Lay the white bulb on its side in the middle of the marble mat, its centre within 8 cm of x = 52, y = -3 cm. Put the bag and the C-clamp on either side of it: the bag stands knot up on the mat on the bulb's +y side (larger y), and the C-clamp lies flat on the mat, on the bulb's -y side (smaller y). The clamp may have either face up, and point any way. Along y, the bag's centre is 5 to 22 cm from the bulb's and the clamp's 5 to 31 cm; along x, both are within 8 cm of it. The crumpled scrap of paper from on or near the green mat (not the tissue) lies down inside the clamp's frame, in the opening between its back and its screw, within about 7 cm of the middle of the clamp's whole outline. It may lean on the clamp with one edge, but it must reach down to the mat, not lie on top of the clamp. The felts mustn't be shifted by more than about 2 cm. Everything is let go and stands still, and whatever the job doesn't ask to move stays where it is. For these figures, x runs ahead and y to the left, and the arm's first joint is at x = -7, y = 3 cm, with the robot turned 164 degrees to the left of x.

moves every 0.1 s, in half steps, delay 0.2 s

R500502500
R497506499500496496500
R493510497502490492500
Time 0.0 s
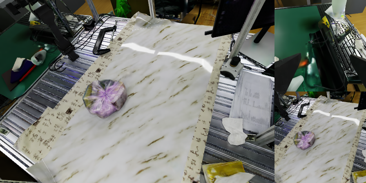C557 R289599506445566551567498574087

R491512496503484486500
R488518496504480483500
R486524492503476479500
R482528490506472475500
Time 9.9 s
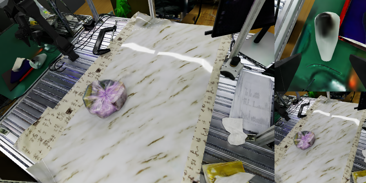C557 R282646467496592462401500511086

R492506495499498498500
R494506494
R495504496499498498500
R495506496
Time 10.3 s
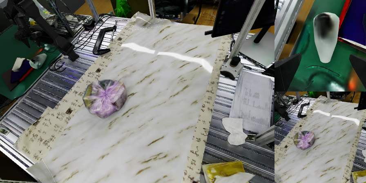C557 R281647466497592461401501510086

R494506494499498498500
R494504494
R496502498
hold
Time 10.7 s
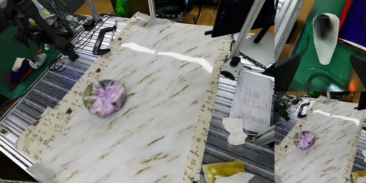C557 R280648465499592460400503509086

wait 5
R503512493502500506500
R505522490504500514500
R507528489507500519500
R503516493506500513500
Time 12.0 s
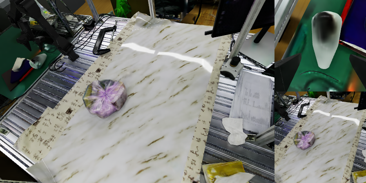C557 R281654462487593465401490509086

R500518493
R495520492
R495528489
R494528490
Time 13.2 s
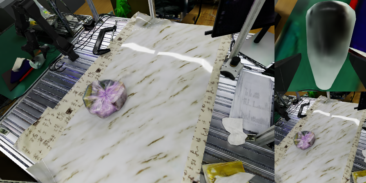C557 R279668457481592467402483509086

R498512497
R499508498502502499492
R500504500502502499492
R502502499500500500485
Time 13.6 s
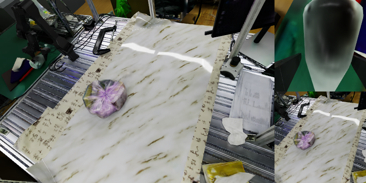C557 R279671456481592467402483509083

R502502499500500500485
R502502499500500500485
R500500500500500500485
R501500502500500500485
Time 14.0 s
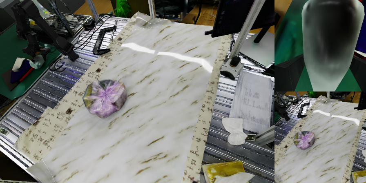C557 R279671455481593467402483509068

R500500500500500500492
R500500500500500500492
R500474500500500500492
R500448500
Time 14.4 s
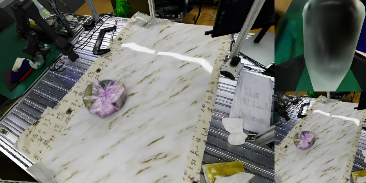C557 R279671456481593467402483510066

R510420515502506503490
R518408531503514508490
R531406545505522511490
R539410546506524513490
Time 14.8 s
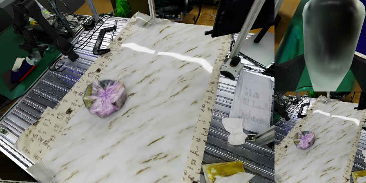C557 R280660457479592468402482512066

R549414544508524512490
R555416541509526514490
R565420535509528514490
R571424530510530515490
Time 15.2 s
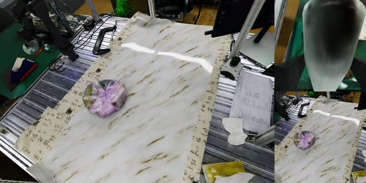C557 R288643466467591477407473527066

R577430520511530514490
R581436512513532513490
R550462504507520507490
R514488500502506503490
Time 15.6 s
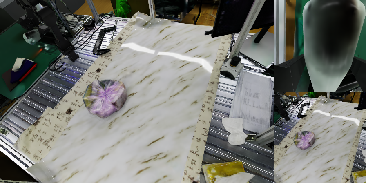C557 R302628472454589492418461542066

hold
hold
hold
hold
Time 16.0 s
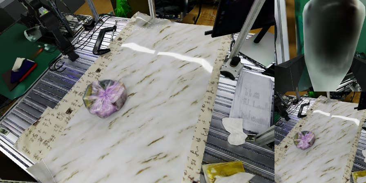C557 R306625472452588497421458546066

R506500506501504497490
R519504519501514494490
R540510536502530489490
R563516550502544485490
R586518557503556479490
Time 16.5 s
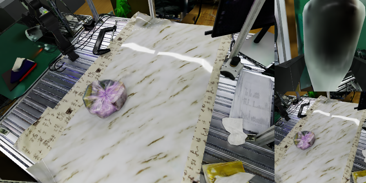C557 R308625474454589500423460551066

R605518557502566477490
R624518549502574473490
R638518535501580471490
R646514514500582469490
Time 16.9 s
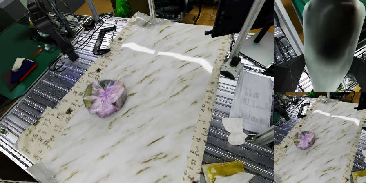C557 R326629485471594517444469577066

R648512494497584469490
R642508474495582470490
R633506456493580471490
R619502441492576472490
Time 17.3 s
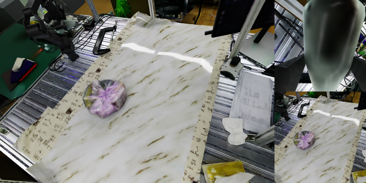C557 R354631487504597524489477597066

R599498435491568475490
R579498434493560478490
R558496442494548483490
R539496454494536487490
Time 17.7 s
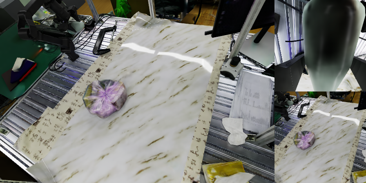C557 R376631476531595509533480592066

R522496472497520492490
R509498487498508497490
hold
hold
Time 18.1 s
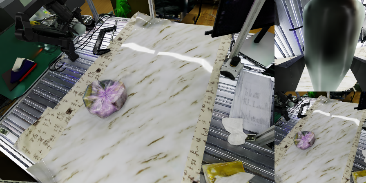C557 R383631468539592499551479584066

hold
hold
R504498502502504499490
R511492507504512500490
R526484514510526501490
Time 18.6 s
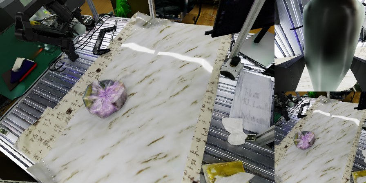C557 R383631468539592498551480584066

R540476522513540501490
R557470526516552499490
R575468526519564497490
R595468523522572498490
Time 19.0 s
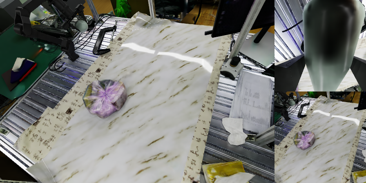C557 R389627471539592496567475570066

R617470516524582497490
R636476501527586495490
R654486481528592492490
R666496456529596489490
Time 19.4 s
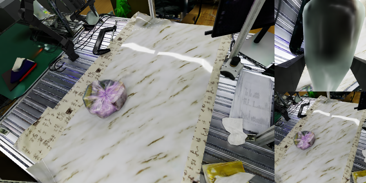C557 R409621475537592489591466523066

R673508426527600487490
R674520397528600485490
R666532369527598483490
R651542343526596481490
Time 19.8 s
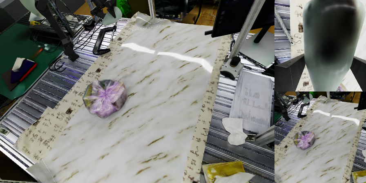C557 R443622464535592481580461455066

R630552320523594481490
R605558310521588482490
R578564306519584481490
R554564309516576480490
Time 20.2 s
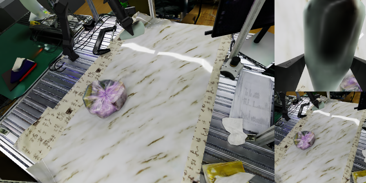C557 R471632432531591473528465411066

R532562323514568481490
R515554344511556484490
R503546375508546486490
R498534407505534490490
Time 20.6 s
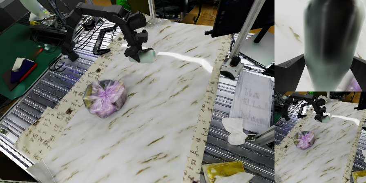C557 R481645395526591468476474407066

R497520447504520495490
R500506481501506497490
hold
hold
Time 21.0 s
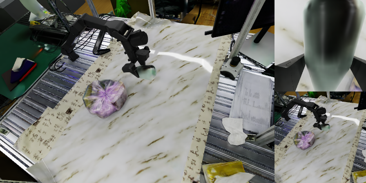C557 R480652379524591465455478413066

hold
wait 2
R500508500
R499520498
R498530501
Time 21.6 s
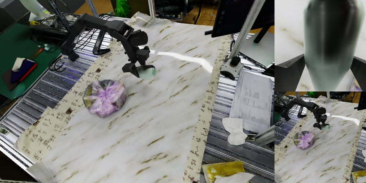C557 R481652379524590465455478413066

R500530500
R501524502
R500516500
R498516501
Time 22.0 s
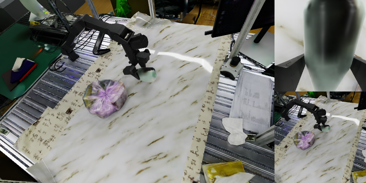C557 R480657379525590465455478413066

R500512500
R500506500
hold
R500502500501500502521
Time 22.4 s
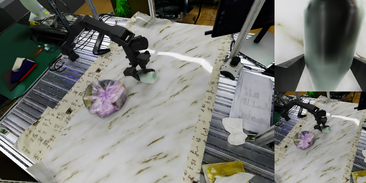C557 R480659379525590465455478413066

R499502503501500502521
R500500500500500500515
hold
hold
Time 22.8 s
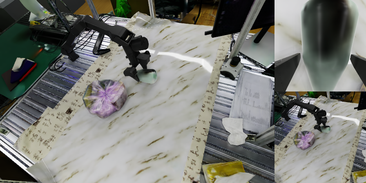C557 R480659379524591465455478413088

hold
hold
R496480505
R492456510
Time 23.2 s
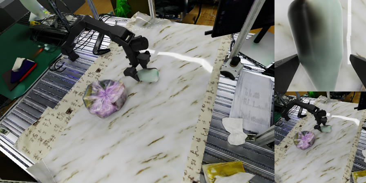C557 R480659379524590465455478413087

R489432516
R486418519
R482416523500500500492
R479418527500498500492
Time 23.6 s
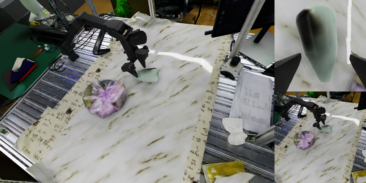C557 R479650382524591465456478413087

R472426539499496498485
R465432546498494497492
R477464531499496498485
R492492510500498500486
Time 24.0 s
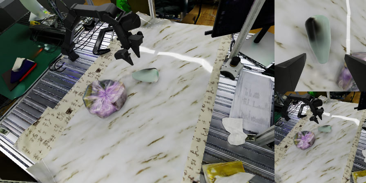C557 R475635386525590465457478412069

R500504500500500500485
R500502500500500500506
hold
hold
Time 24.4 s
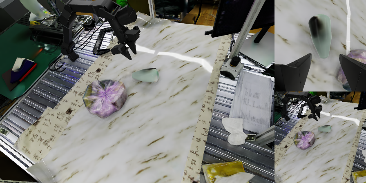C557 R473631390527590465458478412050

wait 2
R502500506500498500500
R503502524501494502500
R504504552503488505500
R506502581503482505500
R504504607503478508500
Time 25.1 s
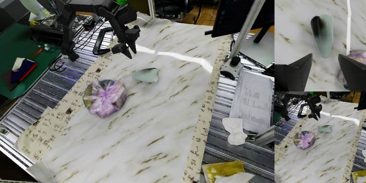C557 R473631393527590466460478411046

R499504629504472510500
R489504647503466512500
R476504660503462512500
R460506672503460512500
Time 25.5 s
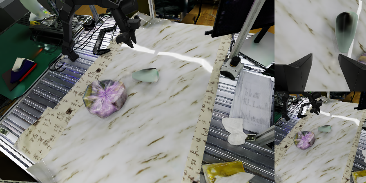C557 R474631412527592472475479406046

R440508678502456515500
R421510678499452517500
R402510674499450517500
R381512663497448518500
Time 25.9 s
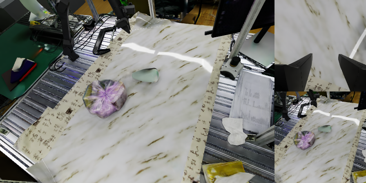C557 R464632450525595482508479402046

R366512647496446519500
R351514628493446519500
R339516609490444518500
R332518586490444518500
